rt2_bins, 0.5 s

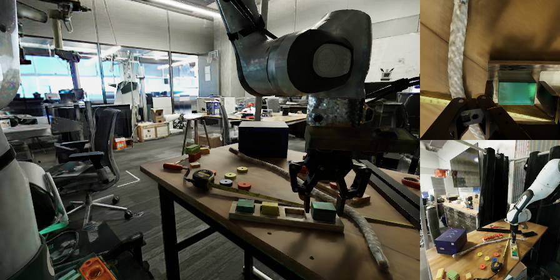R 484 -141 30, -1 0 -100, -60 80 0, 50. Camera 62 -300 259, 63 75 -21, 76 -65 -2

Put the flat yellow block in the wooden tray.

0 128 138 150 128 128 133 99
